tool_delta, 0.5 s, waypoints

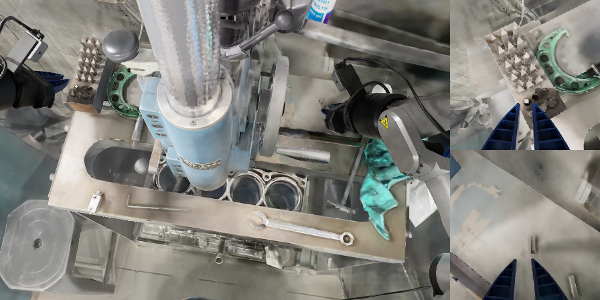R 248 843 376, -27 84 47, 88 2 48, 16. L -364 762 412, 38 77 51, 80 0 -60, 13. Camera 878, 0 95 31, 100 0 0

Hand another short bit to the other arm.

R503511505497498501499 L500500500500500500499
